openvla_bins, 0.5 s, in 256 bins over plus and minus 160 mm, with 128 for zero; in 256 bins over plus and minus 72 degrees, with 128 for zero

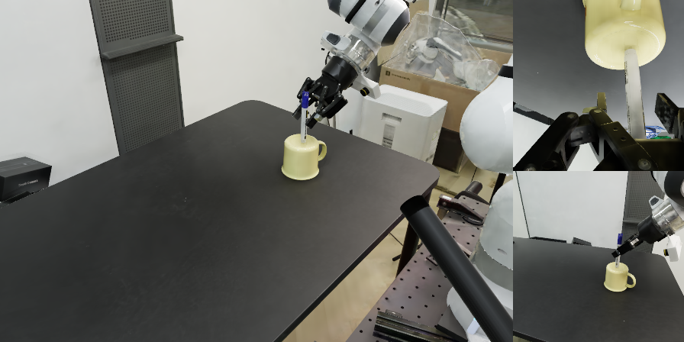R 113 -124 1069, -61 79 9, 49 47 -73, 53. Camera 624, 0 -84 -54

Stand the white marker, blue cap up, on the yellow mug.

149 101 125 128 128 128 254
